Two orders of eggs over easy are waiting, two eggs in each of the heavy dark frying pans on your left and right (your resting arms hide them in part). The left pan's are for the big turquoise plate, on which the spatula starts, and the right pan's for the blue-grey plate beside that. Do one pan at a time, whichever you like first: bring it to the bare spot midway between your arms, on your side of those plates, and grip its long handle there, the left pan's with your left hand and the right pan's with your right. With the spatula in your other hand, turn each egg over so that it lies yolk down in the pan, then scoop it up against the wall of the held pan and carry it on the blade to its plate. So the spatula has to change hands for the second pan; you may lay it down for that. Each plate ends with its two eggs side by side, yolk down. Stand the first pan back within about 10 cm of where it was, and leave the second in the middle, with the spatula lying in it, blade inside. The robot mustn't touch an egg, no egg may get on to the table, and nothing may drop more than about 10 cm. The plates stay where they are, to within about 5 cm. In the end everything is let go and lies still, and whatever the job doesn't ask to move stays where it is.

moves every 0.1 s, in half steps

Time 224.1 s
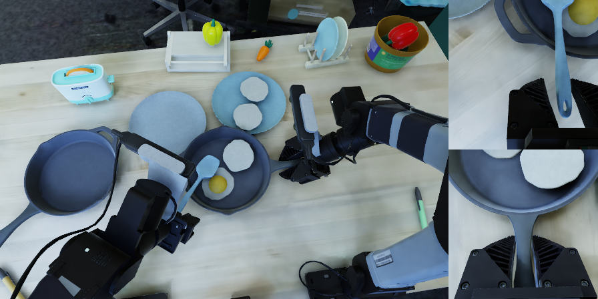C565 R529663311434575496500506600021 L475656287526586544586500449034

L512480519511498491500
L511484515511498493500
L509484513509498493500
L507486511509498495500
L505490507506500497500
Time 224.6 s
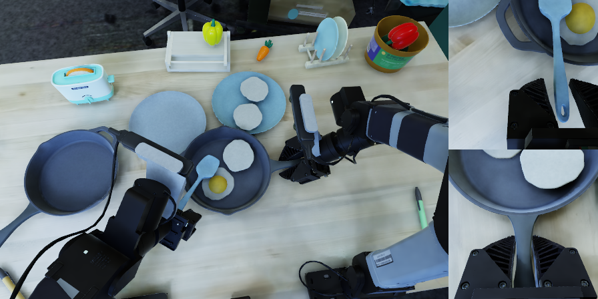C565 R529663311434575496500506600021 L476654289528583548586499450034

L504494504
hold
hold
hold
L498502500500500500466
